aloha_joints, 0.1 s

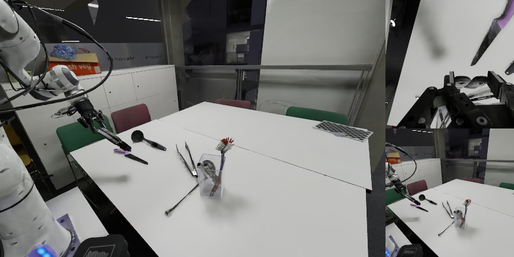R joints 7 3 48 -127 -25 115 132, 344 340 243, 17 -37 -91, 89 46 -2, 52. Camera 107 -586 586, 65 64 -42, 68 -73 -6
[0.114, 0.055, 0.837, -2.210, -0.444, 2.001, 2.297, 0.59]

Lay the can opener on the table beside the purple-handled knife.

[0.205, 0.254, 0.839, -2.084, -0.584, 1.946, 2.443, 0.14]
